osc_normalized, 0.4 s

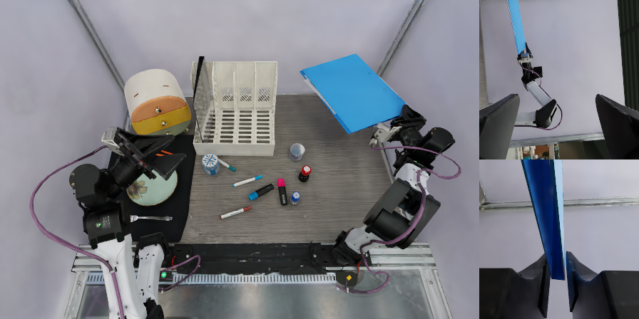R 411 -508 273, 98 20 -3, 5 -6 100, 17. L 177 185 440, 74 -67 8, -7 4 100, 87. Camera -160 8 963, 50 3 -87, 0 -100 -3

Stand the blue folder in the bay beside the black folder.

[-0.076, 0.367, 0.426, 0.002, -0.046, 0.297, 1.00, 0.091, -0.030, -0.076, 0.050, 0.076, 0.005, -1.00]
